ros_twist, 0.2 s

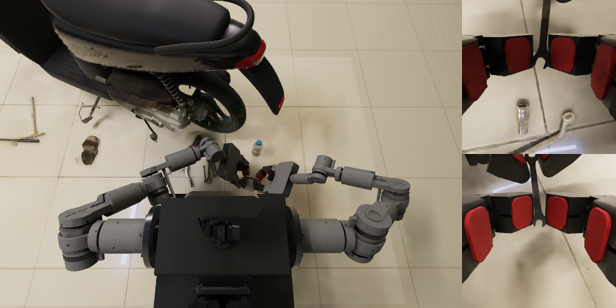R 330 -180 66, 22 47 -86, 91 -41 1, 3. L 353 -126 41, -10 -46 -88, -97 24 -1, 2. Camera -28 -15 1425, 36 -1 -93, 0 -100 1

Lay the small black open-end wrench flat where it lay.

right_twist: {linear: {x: 0.000, y: 0.002, z: 0.001}, angular: {x: 0.00, y: -0.01, z: 0.01}}
right_gripper: {position: 0.000}
left_twist: {linear: {x: -0.002, y: -0.008, z: 0.005}, angular: {x: 0.00, y: -0.01, z: -0.01}}
left_gripper: {position: 0.000}
